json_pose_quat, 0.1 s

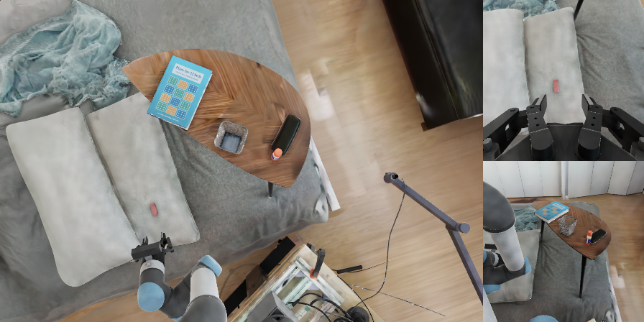R 538 74 -36, 49 -27 -83, -51 -86 -2, 51. Camera 401 -231 1361, 8 -8 -99, -71 -70 0
{"arm": {"position": [0.538, 0.074, -0.036], "rotation": [0.068, 0.921, -0.256, 0.285], "gripper": 0.051}}

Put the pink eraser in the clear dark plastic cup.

{"arm": {"position": [0.578, 0.087, -0.139], "rotation": [0.083, 0.908, -0.234, 0.338], "gripper": 0.044}}
